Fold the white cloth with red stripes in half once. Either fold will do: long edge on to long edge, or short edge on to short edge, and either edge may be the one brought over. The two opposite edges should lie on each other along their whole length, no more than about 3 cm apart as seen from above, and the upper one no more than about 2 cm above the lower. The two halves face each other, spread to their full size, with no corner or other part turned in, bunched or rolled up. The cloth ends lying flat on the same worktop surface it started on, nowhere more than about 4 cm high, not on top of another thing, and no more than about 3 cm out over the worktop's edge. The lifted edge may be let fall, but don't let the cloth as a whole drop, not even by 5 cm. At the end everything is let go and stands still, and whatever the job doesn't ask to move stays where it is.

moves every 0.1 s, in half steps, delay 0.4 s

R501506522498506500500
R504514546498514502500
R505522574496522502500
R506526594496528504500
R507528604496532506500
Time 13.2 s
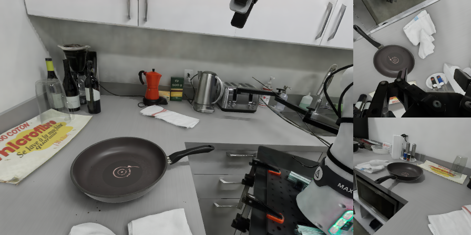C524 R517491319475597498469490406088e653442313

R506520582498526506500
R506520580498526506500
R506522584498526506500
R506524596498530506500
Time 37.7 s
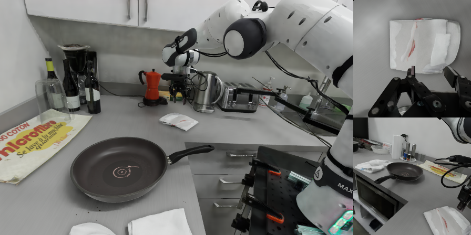C524 R511582493506600498414506550060e557482389

R518484455500502508500
R507498470502500506500
R501502478502500506500
R499500484504500506500
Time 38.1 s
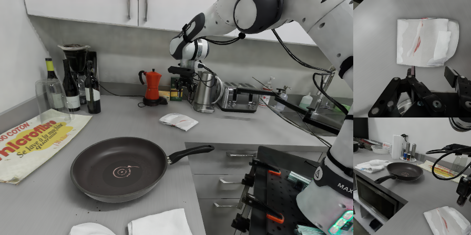C524 R517573489500600500414500550060e559469384

R501500486
R505500488
R508502492
R506502496
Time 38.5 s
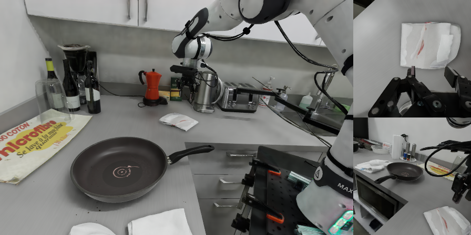C524 R517573486498600501413498550060e560464382

hold
hold
R496502504
R496502504
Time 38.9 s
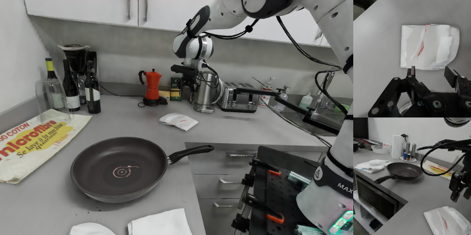C524 R518572485497600502414497550060e561462380

R496502504
R496502504
R496502504
R496502504
R496502504
R496502504
R498502504
R498504504
R500504504
R500504504
R500504502
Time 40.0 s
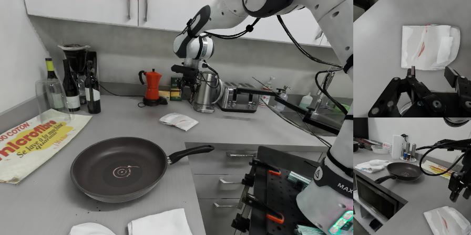C524 R518572484497600502414496550060e561462380

hold
hold
hold
hold
hold
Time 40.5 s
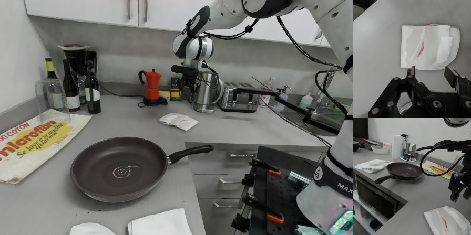C524 R518573485497600502414497550060e560462380

hold
hold
hold
hold
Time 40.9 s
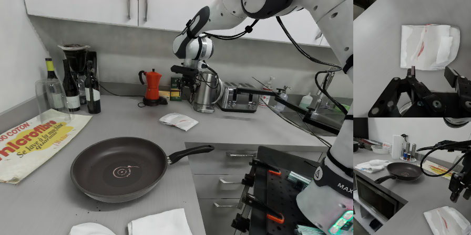C524 R518573485497600502414497550060e560462380

hold
hold
hold
hold
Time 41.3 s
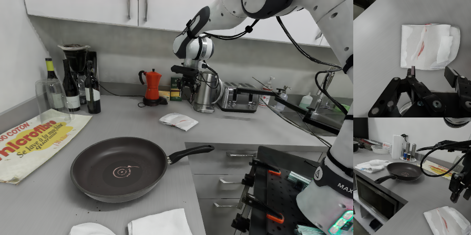C524 R518573485497600502414497550060e560462380

hold
hold
hold
hold
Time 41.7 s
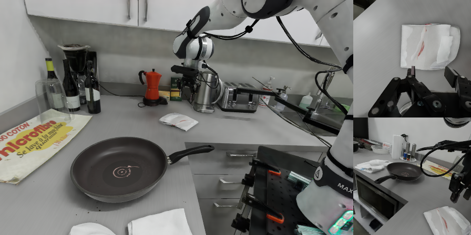C524 R518573485497600502414497550060e560462380

done
